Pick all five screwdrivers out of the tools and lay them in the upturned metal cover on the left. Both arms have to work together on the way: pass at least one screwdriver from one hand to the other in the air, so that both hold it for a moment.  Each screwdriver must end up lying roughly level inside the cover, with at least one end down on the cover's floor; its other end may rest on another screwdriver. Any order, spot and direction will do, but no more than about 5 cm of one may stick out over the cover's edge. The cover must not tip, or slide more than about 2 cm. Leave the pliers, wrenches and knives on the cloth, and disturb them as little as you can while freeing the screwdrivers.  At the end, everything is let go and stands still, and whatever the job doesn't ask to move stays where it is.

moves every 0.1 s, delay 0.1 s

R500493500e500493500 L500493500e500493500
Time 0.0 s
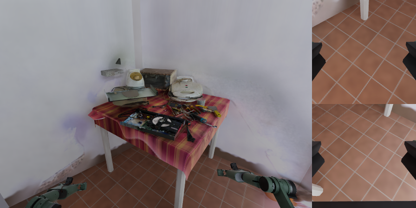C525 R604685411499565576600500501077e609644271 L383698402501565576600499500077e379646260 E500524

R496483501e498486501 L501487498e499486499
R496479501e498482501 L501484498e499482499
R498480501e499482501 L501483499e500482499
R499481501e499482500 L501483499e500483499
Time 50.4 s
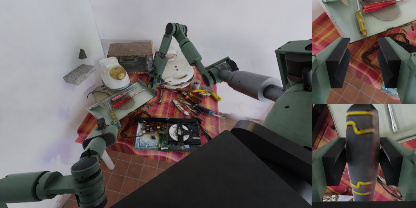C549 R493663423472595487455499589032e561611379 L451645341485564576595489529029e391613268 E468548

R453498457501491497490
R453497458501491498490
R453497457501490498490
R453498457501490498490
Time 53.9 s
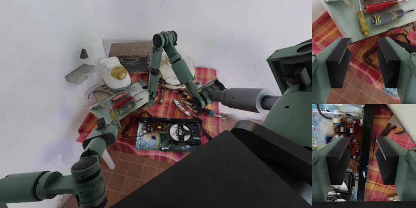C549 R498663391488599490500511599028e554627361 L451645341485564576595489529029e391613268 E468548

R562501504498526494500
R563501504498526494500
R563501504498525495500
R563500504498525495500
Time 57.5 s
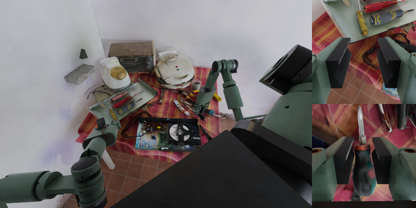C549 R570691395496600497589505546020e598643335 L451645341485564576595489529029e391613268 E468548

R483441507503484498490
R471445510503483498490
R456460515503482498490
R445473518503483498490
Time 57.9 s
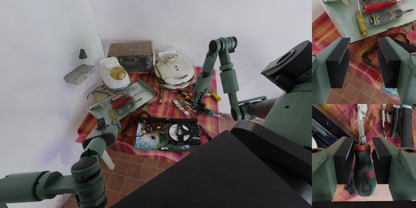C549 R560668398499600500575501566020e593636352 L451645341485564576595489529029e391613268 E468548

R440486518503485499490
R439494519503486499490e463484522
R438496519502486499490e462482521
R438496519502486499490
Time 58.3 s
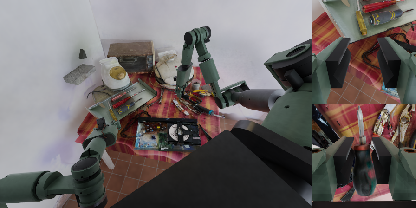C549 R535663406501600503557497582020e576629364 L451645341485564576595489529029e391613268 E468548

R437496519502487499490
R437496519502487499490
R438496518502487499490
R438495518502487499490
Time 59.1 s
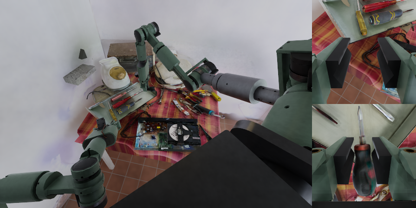C549 R484665421502600510520490598019e541611371 L451645341485564576595489529029e391613268 E468548

R496510501
R500502500
hold
hold
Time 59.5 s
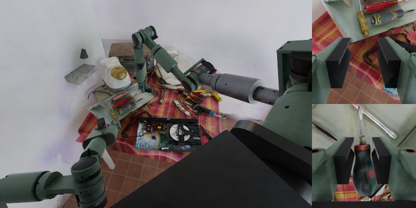C549 R483669422502599510520490598019e539611370 L451645341485564576595489529029e391613268 E468548

R500507500
R500515500
R500518500499500499490
R500517500
R500509500500500500514
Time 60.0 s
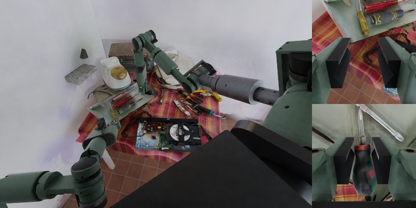C549 R483674422502600509520490598019e540612370 L451645341485564576595489529029e391613268 E468548

R500503500500500500514
R501501499500500500513
R500500500500500500505
hold
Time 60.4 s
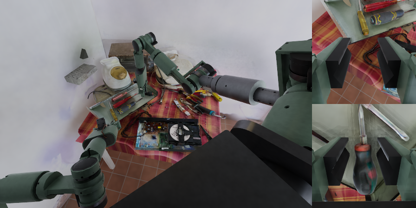C549 R483676422503600509520491598031e540612369 L451645341485564576595489529029e391613268 E468548

hold
R500490500
R500480500
R502468500
R504458500
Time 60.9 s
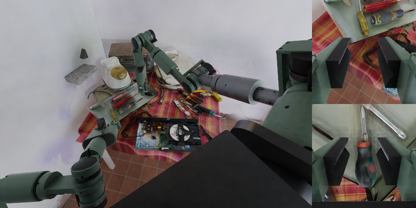C549 R483671421503600509520491598031e540611370 L451645341485564576595489529029e391613268 E468548

R526463498
R548471495
R560486493
R565497493
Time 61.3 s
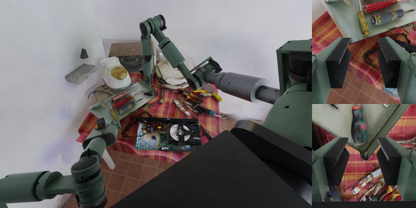C549 R496656420502600510520490598031e548612374 L451645341485564576595489529029e391613268 E468548

R564500493
R561500493e545518496
R546501495e533513495
R530501496
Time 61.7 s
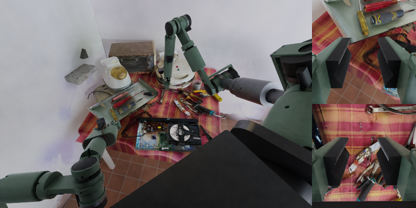C549 R522656417503600509520490598031e567619373 L451645341485564576595489529029e391613268 E468548

R514500498
R504500500
hold
hold
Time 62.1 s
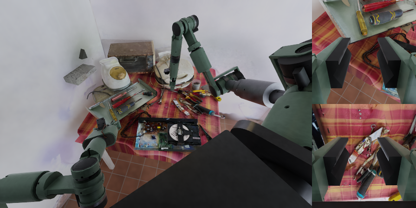C549 R528656416503600509520490597031e572621373 L451645341485564576595489529029e391613268 E468548

hold
hold
hold
hold
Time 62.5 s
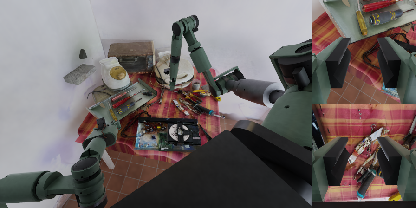C549 R528656416503600509520490597031e572621373 L451645341485564576595489529029e391613268 E468548

hold
hold
hold
hold
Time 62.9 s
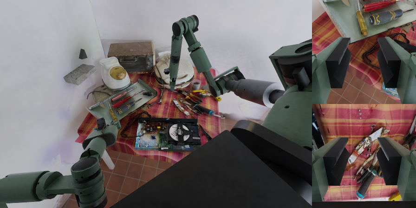C549 R528656416503600509520490597031e572621373 L451645341485564576595489529029e391613268 E468548

hold
hold
hold
hold
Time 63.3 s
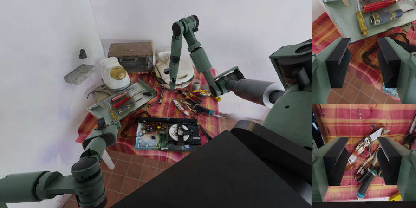C549 R528656416503600509520490597031e572621373 L451645341485564576595489529029e391613268 E468548

done
